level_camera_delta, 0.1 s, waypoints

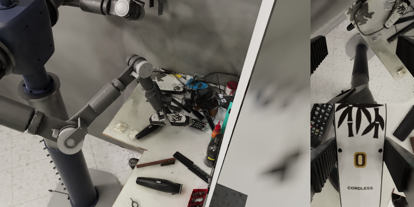R 61 928 790, 41 91 -3, -8 1 -100, 49. L 3 653 1223, -2 100 -1, 49 0 -87, 75. Camera 1057, 0 72 69, 100 0 0

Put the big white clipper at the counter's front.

R400541587500499500490 L500501500500500500500
